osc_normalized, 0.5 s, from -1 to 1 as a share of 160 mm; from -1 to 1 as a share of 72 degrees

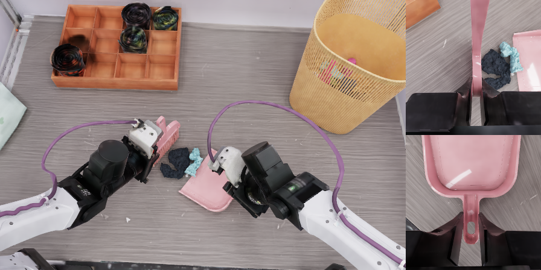R 201 -137 59, 25 38 -89, 84 -54 0, 25. L 300 87 67, 72 -49 -49, -57 -82 -1, 10. Camera 4 -33 863, 40 1 -92, 5 -100 2

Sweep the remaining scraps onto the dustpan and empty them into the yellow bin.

[0.000, 0.000, 0.000, 0.000, 0.000, 0.000, 1.00, -0.038, -0.070, 0.001, 0.000, 0.000, 0.000, 1.00]
